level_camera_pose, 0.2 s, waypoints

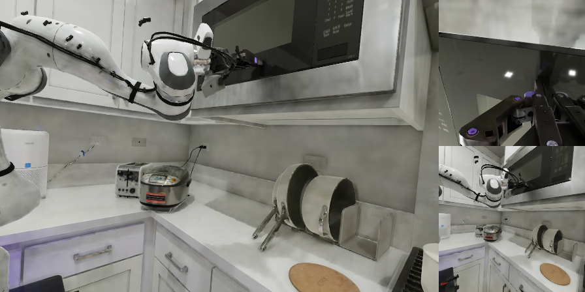R 103 -251 677, 93 -13 33, -33 -1 94, 0. Camera 389, 0 3 100, 100 -8 0
R526437419593487533467499594000

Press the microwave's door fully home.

R529436423593486534466500594000
